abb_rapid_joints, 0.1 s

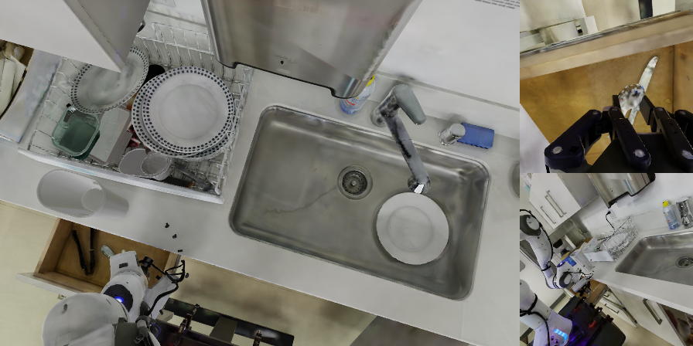R joints 23 39 17 -152 13 200 -53, 295 278 -76, 6 18 -98, -96 27 -1, 33. Camera 465 -50 1077, 20 6 -98, 28 -96 0
MoveAbsJ [23.2,39.4,17.4,-151.8,12.9,200.1,-52.7], vmax, fine, tool0;
g_MoveTo 32.7;

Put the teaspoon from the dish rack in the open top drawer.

MoveAbsJ [25.7,49.3,15.2,-144.5,11.4,202.9,-51.4], vmax, fine, tool0;
g_MoveTo 0.1;
